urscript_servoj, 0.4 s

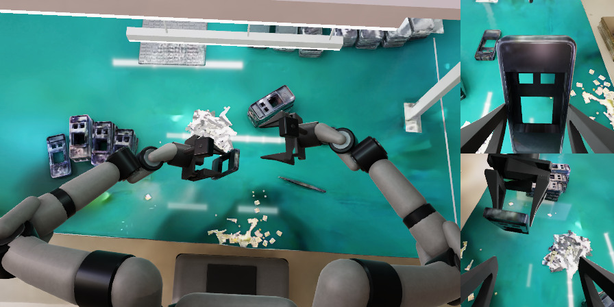R joints -26 62 -36 -115 32 -1 -59, 416 -48 223, -5 89 -44, 99 11 9, 74. L joints -41 64 -66 -109 35 -8 -43, 369 57 165, 1 -87 -49, -100 -2 1, 54. Camera 76 19 1169, 31 1 -95, 7 -100 1
servoj([-0.4487, 1.0872, -0.6224, -2.0094, 0.5578, -0.0202, -1.0261]) # right
rq_move(44) # right
servoj([-0.7226, 1.1197, -1.1469, -1.9079, 0.6069, -0.1347, -0.7591]) # left
rq_move(103) # left

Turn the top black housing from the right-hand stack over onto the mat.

servoj([-0.5169, 1.0298, -0.6519, -1.9814, 0.4119, 0.0571, -1.0634]) # right
rq_move(41) # right
servoj([-0.7815, 1.1369, -1.2024, -1.9596, 0.5235, -0.0040, -0.7102]) # left
rq_move(122) # left
